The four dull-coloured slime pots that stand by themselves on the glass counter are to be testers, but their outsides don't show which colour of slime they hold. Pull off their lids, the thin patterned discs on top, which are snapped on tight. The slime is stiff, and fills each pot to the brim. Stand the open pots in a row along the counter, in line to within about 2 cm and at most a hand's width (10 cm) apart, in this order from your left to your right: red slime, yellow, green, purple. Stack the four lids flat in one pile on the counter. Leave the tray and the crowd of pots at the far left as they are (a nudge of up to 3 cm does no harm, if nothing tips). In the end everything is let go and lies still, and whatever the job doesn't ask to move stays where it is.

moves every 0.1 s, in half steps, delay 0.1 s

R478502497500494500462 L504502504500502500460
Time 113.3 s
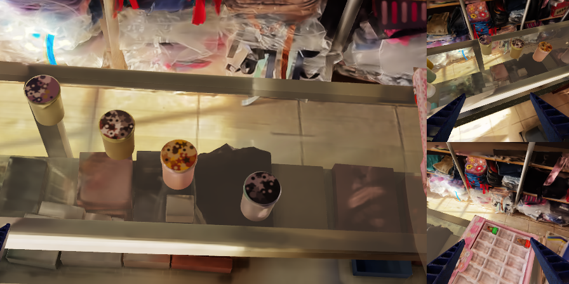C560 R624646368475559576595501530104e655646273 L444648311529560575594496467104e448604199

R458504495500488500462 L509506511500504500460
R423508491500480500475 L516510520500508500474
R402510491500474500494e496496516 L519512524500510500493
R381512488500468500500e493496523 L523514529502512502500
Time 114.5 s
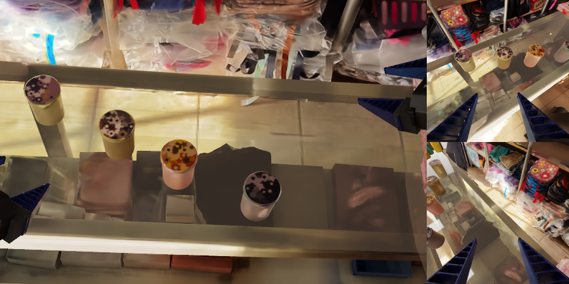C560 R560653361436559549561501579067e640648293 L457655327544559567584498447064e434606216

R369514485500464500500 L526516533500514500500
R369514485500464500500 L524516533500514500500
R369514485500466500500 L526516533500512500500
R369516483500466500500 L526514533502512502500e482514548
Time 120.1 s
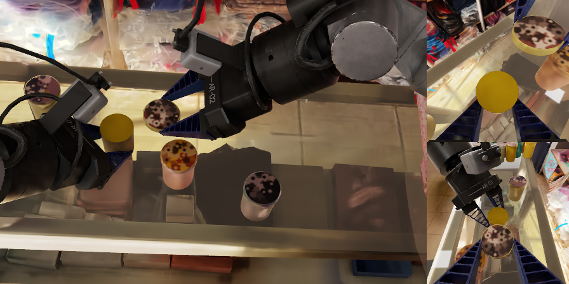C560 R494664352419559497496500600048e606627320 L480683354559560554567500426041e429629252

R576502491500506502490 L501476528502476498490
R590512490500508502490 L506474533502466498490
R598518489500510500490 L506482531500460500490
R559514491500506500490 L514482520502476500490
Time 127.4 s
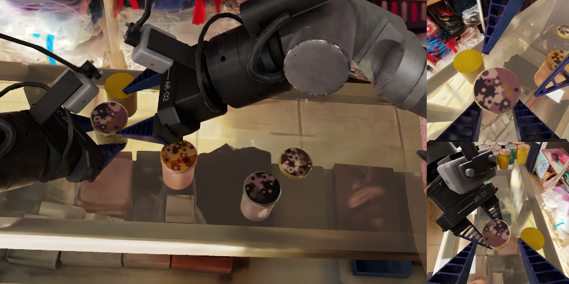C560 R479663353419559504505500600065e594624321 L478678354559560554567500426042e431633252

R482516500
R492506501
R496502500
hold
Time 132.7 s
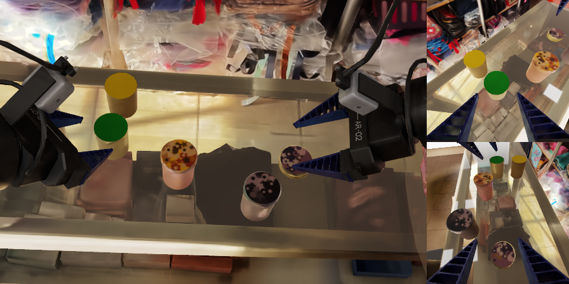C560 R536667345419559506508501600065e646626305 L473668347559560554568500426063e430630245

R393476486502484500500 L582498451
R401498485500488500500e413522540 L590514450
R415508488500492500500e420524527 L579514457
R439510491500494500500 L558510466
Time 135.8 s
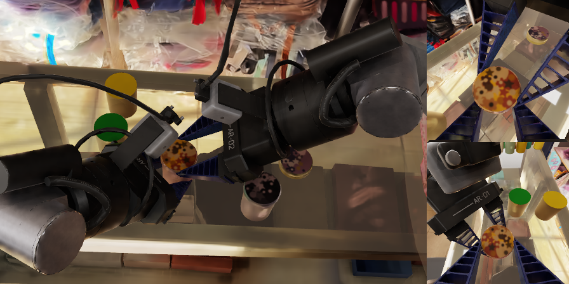C560 R499671341419558497496500600049e615632317 L502683342559560554567500426041e435639246

R504476500
R506466501
R534464504 L496504500
R562472505
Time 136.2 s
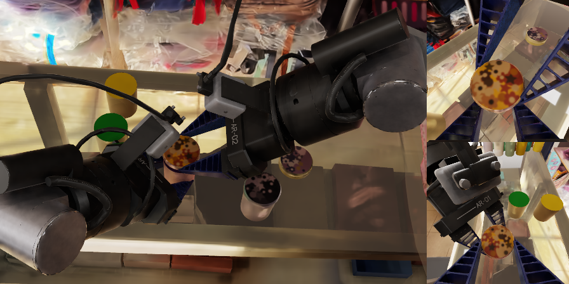C560 R501667341419558497496500600049e617630318 L502683342559560554567500426041e435639246

R568488506
R558492501
R534498500
R512500499
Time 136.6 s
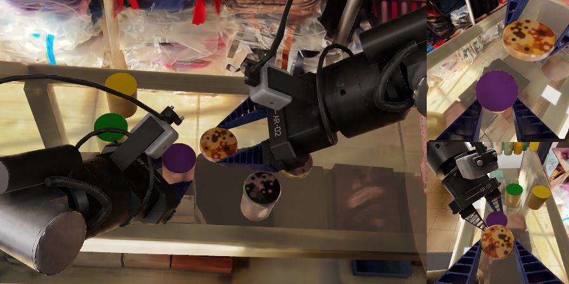C560 R513664342419558497496500600049e627628316 L502683342559560554567500426041e435639245

hold
hold
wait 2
R518500502
R536500506500502500490
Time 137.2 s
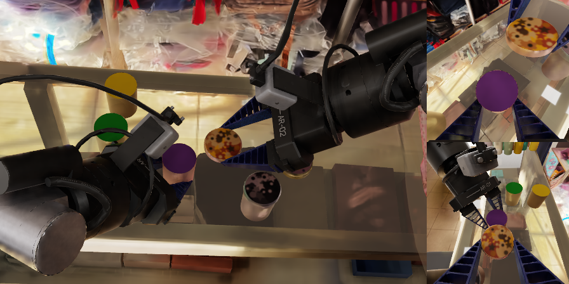C560 R514664342419558497496500600049e629628315 L502683342559560554567500426041e435639246

R563506515500510498490 L509486511
R579512517500514500490 L516472522
R588532518498518500490 L539470547
R593552517498520500490 L555478567
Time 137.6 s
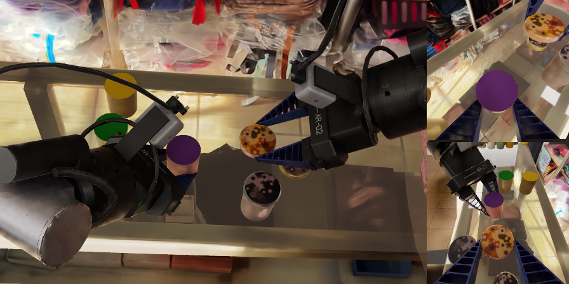C560 R527666345419559503503500600049e638629309 L504680345559560554568500426041e435640251

R571558512500514500490 L571488585
R549558508500510500490e527530457 L576496593
R528544505500506500490e509528473 L567504578
R518534504 L555508565
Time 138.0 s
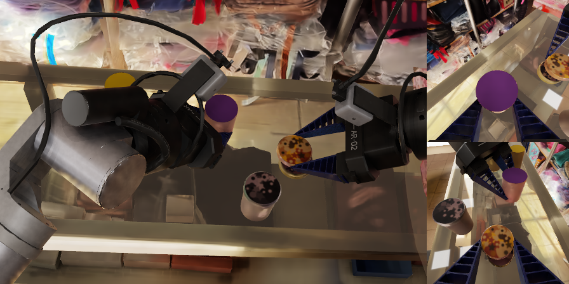C560 R541678347420559510513500599049e648632300 L519679364559560554567500426041e443646271

R507518505 L533518542
R506512503 L521520527
R500504502 L509518513
L505510507
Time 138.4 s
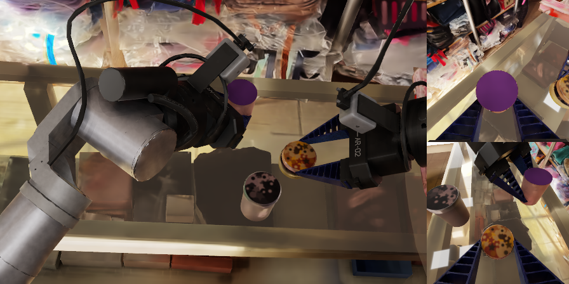C560 R543681348420559510513500599049e648634298 L524682369559560554567500426041e449649278

L502506502
hold
hold
hold
R500498500500500500518 L500500500500500500523
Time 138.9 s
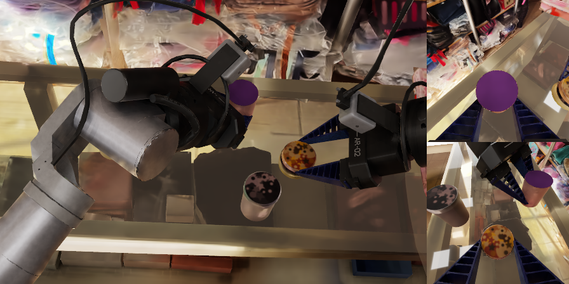C560 R543681348420559510513500599049e648634298 L524683370559560554567500426041e449649279

R500498500500500500518 L500498500500500500523
R506490499500500500516 L493482493500500500520
R512482497 L483466486
R514470487 L471440474500502500500
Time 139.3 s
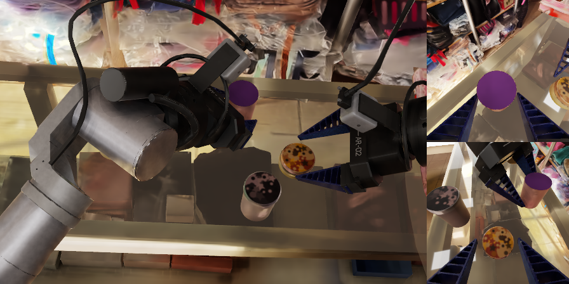C560 R543679348420559510513500599066e650633298 L523680369559560554567500426063e447647277

R507462475500502500500 L466424462500504500500
R493460459500504500500 L475424435502518500500
R482462450500506500500 L488434408500532500500
R474462443500506500500 L497464389500538502500
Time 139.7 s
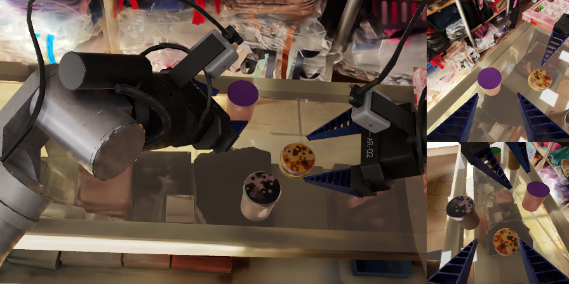C560 R543672342420559513516501599066e652630297 L519667358565560547559500420063e440641273

R470466442502506500500 L504486380502542502500
R472470448502504500500 L505508386498536500500
R477476453 L503512406498526500500
R484482468500500498500 L502518432500516500500
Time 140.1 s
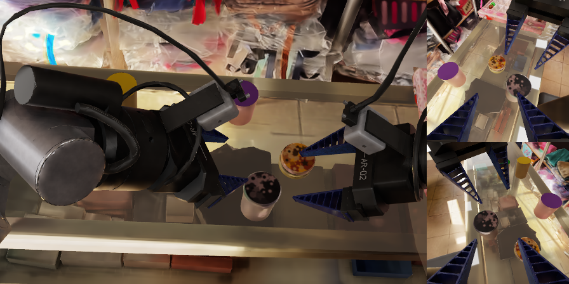C560 R538665332421559517521501598066e653629297 L520664335575560529536500407063e434636263

R487486476e489512505 L503520454500510500500e502512468
R493494487e494512499 L503512476
R498498496 L501502492
hold
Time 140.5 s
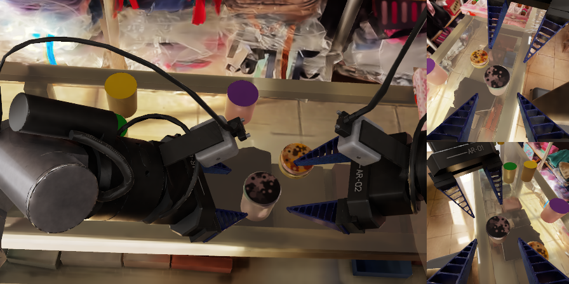C560 R535663328421559517521501598066e651631298 L520667327577560524530500405063e434638257

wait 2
R490512503500502500500 L514522504
R475524507 L529546509
R465536504 L541564511
R463538508 L545570513
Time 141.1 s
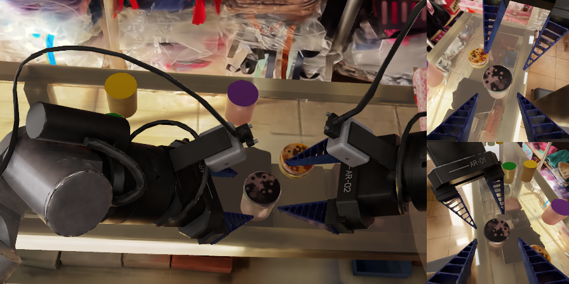C560 R531667329421559518522500598066e647634299 L525675329576560524530501405063e437642259

R471528505 L533552508
R482518502 L522532505
R492508501 L509514505
R498504500 L504504500
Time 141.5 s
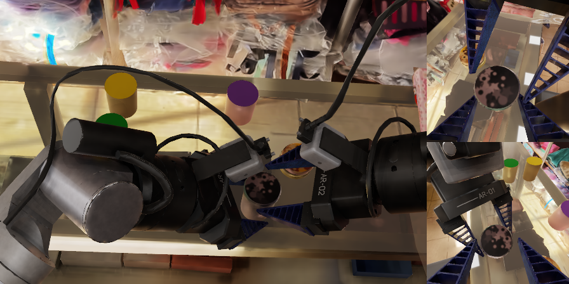C560 R527671330421559517522500598066e643638301 L530683330576560524530500404063e440647261

hold
hold
R500500498500500500460 L500500500500500502460
R500500498500500500460 L500502500500500502460
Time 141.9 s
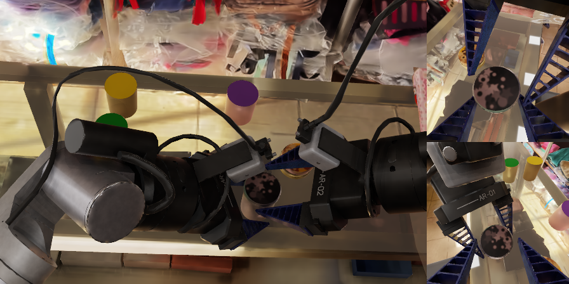C560 R527671330421559517522501598060e643638301 L530683330576560524530500405056e441647261

R500500498500500500460 L500500500500500500460
R500500500500502500460 L500500498500500500460
R500494500500500500460 L500500498500500500460
R500488500500500500460 L500502498500500500460
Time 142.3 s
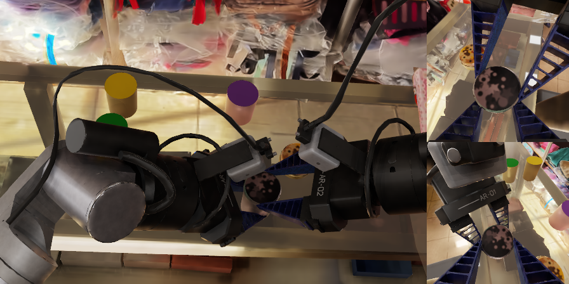C560 R527671330421559518522501597049e643638301 L530683330576560524530500405041e441647261

R504476500
R506466499
R533464494 L496506502
R560474489 L496502504
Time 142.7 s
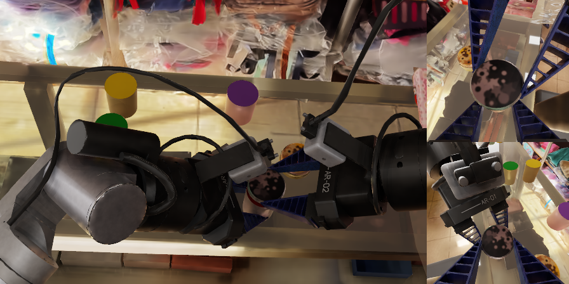C560 R529667329421559517522501598049e645635301 L530683330576560524529500404041e441647261

R564486487
R556490488
R531496494
R510498499
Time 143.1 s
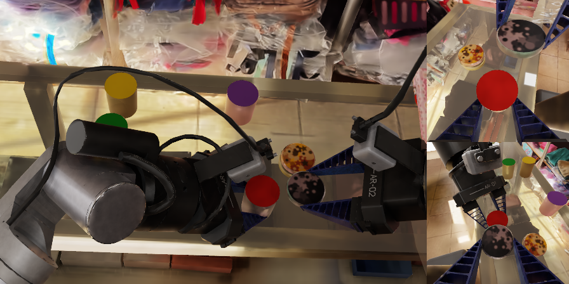C560 R540664327421559517522501597049e655629294 L530683330576560524530500405041e441647261

hold
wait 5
L487484507
L472468515500498500490
R500504504 L454440531502490498490
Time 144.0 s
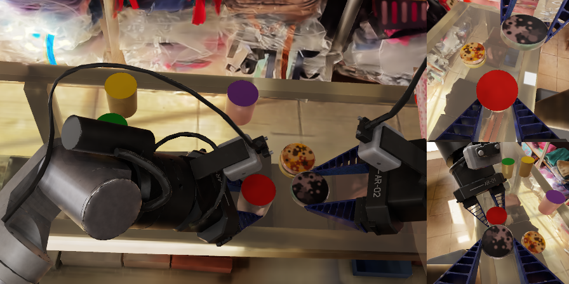C560 R541664327421559518522501597049e656628293 L527682331576561524530500405041e439645261

R501506510 L443424538502486498490
R502512520 L426414548502480500490
R501516526500498500490 L413410554500476500490
R502520532500496500490 L398426563502474498490
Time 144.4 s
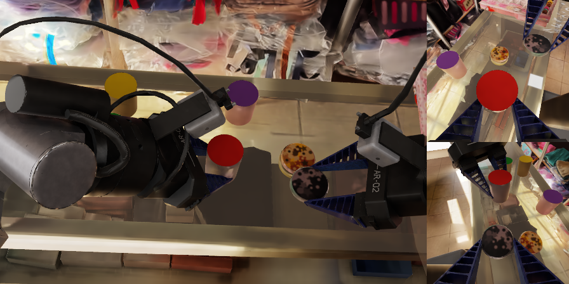C560 R541666330421559517521500598049e656629294 L511665341572561534543499410041e434636261

R502522536500496500490 L391446568502472498490
R502522536500496500490 L383476569500468498490
R502522536500494500490 L381490571502468498490
R502524536498494500490 L381508569500470498490
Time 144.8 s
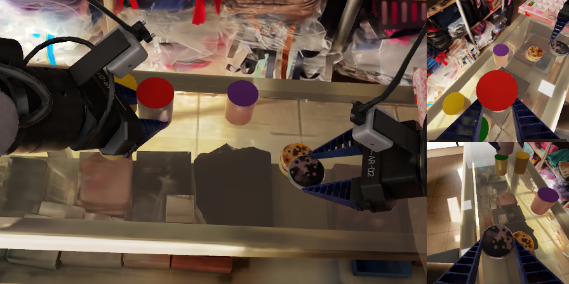C560 R542670337420559514517499599049e654630295 L487659355563561549561501421041e431631261

R502524538 L383514569500470498490
R502526536500496500490 L398548563500472498490
R502528532 L411580554500476498490
R503526527 L442590534498484498490
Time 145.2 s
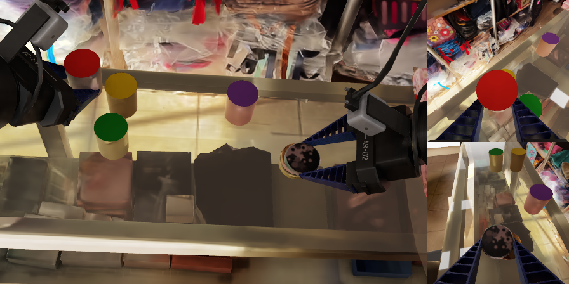C560 R542675345419558512514499599049e651632297 L465669367552561560575501434041e432633262

R502522518 L461576526500488498490
R501516510 L480554516500492498490
R499514506 L489540511
R498510504 L495520509
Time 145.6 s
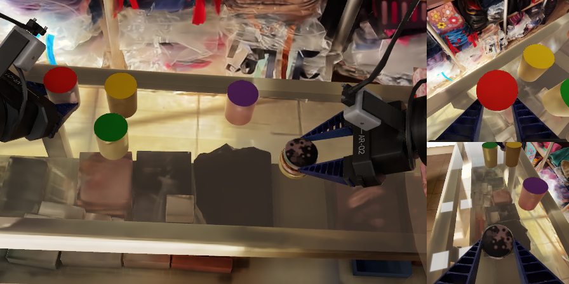C560 R543678348420558512514499599049e649633298 L458681371549561563579500439041e435638263

R498508502 L499512508
R498504500 L503502506
L506498503
L506498503
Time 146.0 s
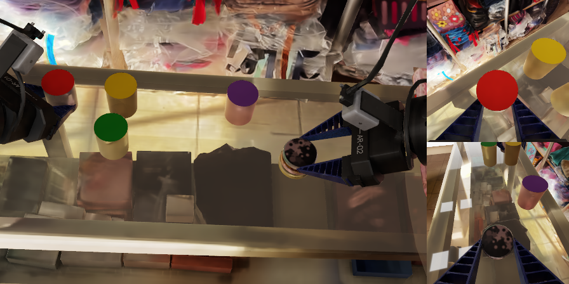C560 R543679348420558512514500599049e649634298 L458683371548561563579500439041e436639264

L506498503
L506498503
L506498501
L504498500
L504498500
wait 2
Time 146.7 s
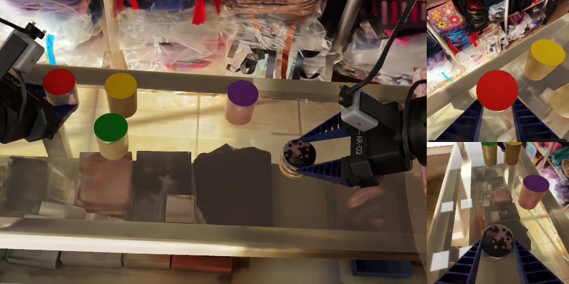C560 R543679348420558512514500599049e649634298 L458683372549560563579500439041e436639264

R500498500500498500518 L500498500500500500523
R500498500500498500518 L500498500500500500523
R508492499500500500516 L493480491500500500520
R512484497 L484462480
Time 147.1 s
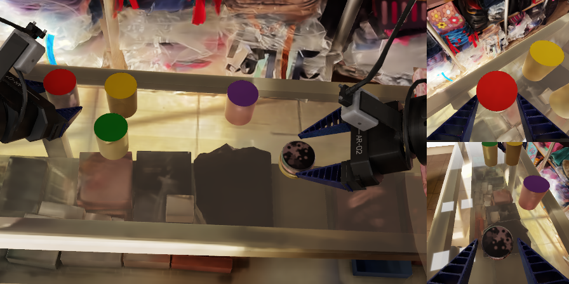C560 R543679348419558511513500599064e649633298 L458682371549560563579500439061e435638263

R523472497 L474434465502498502500
R529464497 L471418450500496500500
R532452498 L518442430500482502500
R533446496 L566474415500470502500
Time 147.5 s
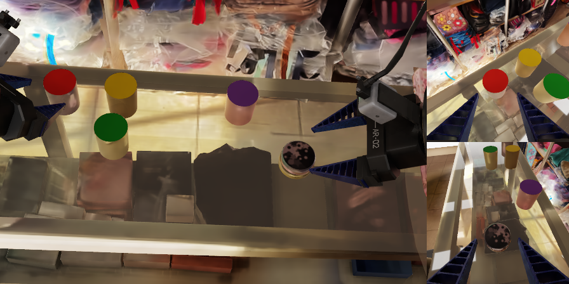C560 R547672347419558511514500599066e652630297 L455669364546560566582499443063e432633255

R527450497 L593494410502476502500
R522456499 L585496423502480502500
R516466498 L563498445500488502500
R512474499 L547498461502494502500
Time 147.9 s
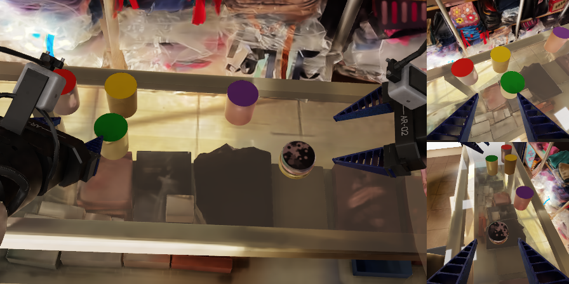C560 R552663346419558511514500599066e656625295 L470667348533560573591500459063e433632236

R506486499 L520500482
R504494500 L509500493
hold
hold
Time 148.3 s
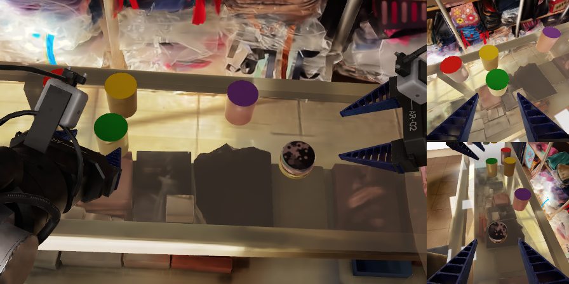C560 R553661346419558511514500599066e657623295 L474667345531560574592501461063e435635233

L503526512
L509548525
L516566536
L519570542
L514554532
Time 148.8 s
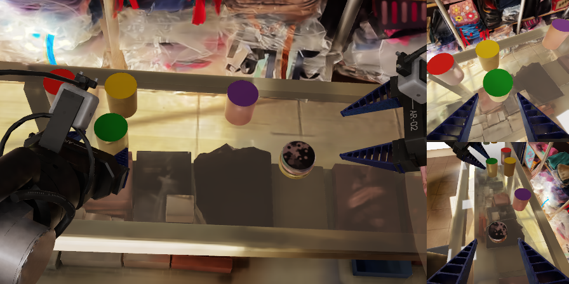C560 R553661346419558511514500599066e657623295 L476677350530560574592501461063e436639237

L510534519
L503514510
L502504504
hold
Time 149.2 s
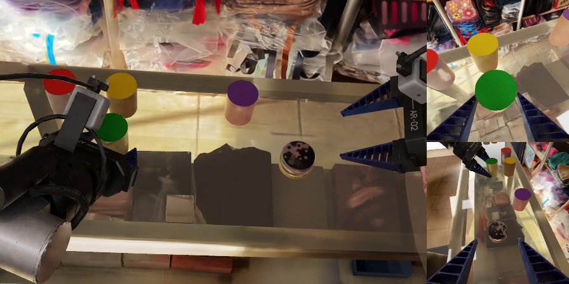C560 R553661346419558511514500599066e657623295 L478683354531560574592501461063e438643240

hold
hold
L498502502498500500460
L498500500498500500460
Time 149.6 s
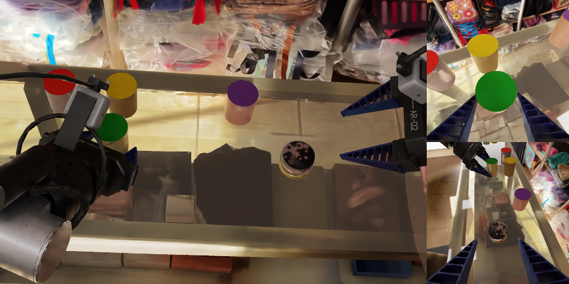C560 R553661346419558511514500599066e657623295 L478683354531560574592501461056e438643241

L500500500500500500460
L500498500500500500460
L512486501500498500460
L524474503500498500460
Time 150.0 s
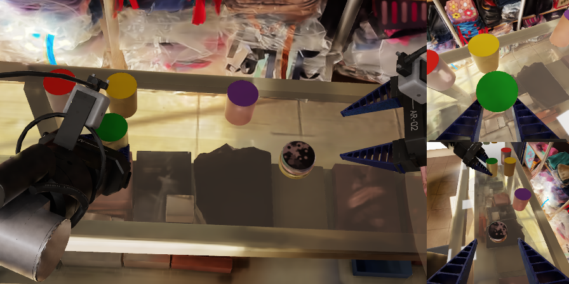C560 R553661346419558511514500599066e657623295 L478683354530561574592500462041e439644241

L555472510502494498490
L575478515502488498490
L592484537500486498490
L590490561500484500490
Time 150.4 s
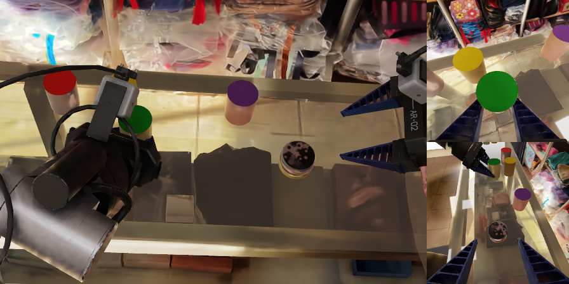C560 R553661346419558511514500599066e657623295 L488679356524561576595500470041e444651248

L571500567502488498490
L547512560502492498490
L521520541
L515520524
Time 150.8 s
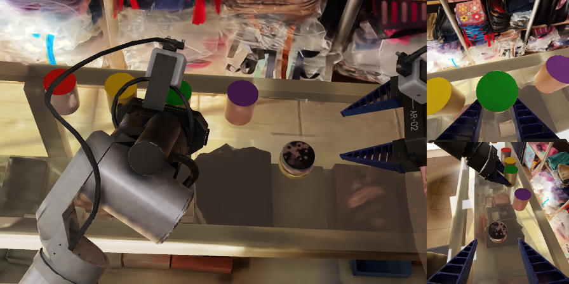C560 R553661346419558511514500599066e657623295 L501681369518560578598500478041e455660264

L507516513
L505510509
L503504506
hold
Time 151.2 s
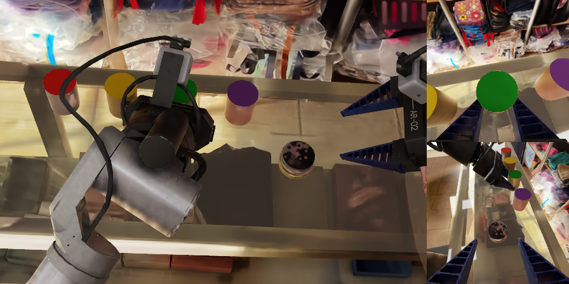C560 R553661346419558511514500599066e657623295 L501683371518560578598500478041e457661266

hold
hold
L500500500500502500524
L500498500500500500524
L495484489500500500520
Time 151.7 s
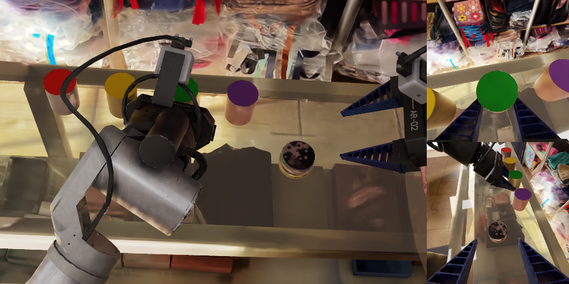C560 R553661346419558511514500599066e657623295 L502683371518560578597500478051e457660266

L494468479
L490442465
L489426454
L490422450
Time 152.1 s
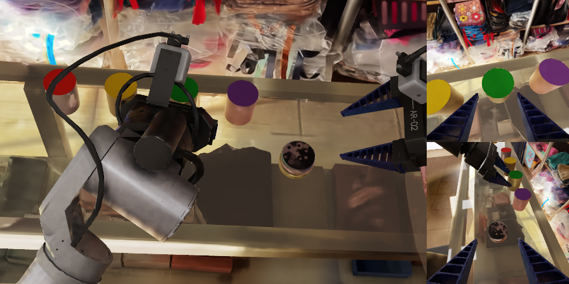C560 R553661346419558511514500599066e657623295 L500675366518561578598499478063e455659265

L490428448
L491446459
L491462471
L496482483
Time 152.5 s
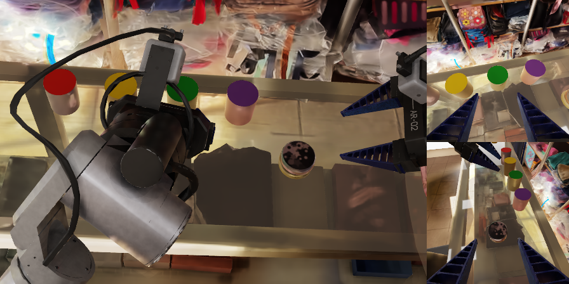C560 R553661346419558511514500599066e657623295 L498663357518560578597500478063e451656265

L499494494
L498500498
hold
hold
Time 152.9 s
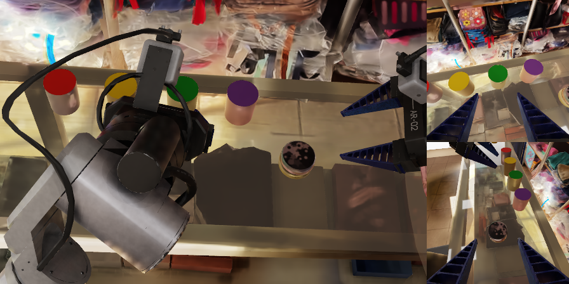C560 R553661346419558511514500599066e657623295 L498661356518560578597500478063e450655265

hold
hold
hold
hold
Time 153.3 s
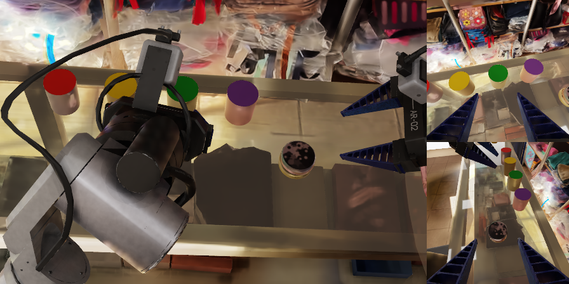C560 R553661346419558511514500599066e657623295 L498661355518560578597500478063e450655265

hold
hold
hold
hold
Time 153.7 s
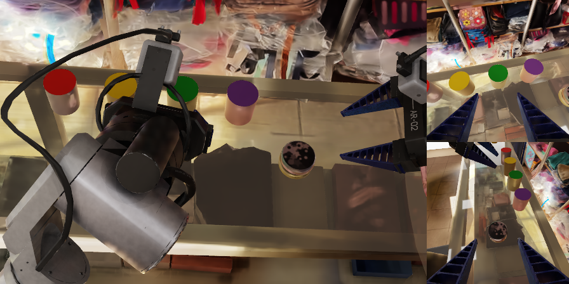C560 R553661346419558511514500599066e657623295 L498661355518560578597500478063e450655265

hold
hold
hold
hold
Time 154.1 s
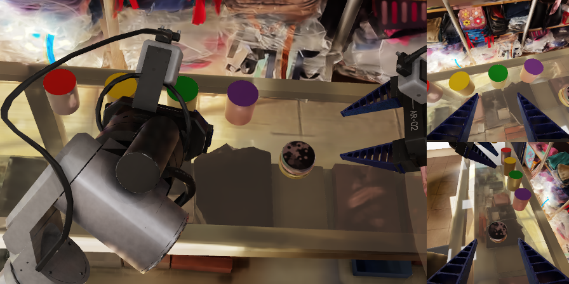C560 R553661346419558511514500599066e657623295 L498661355518560578597500478063e450655265

done
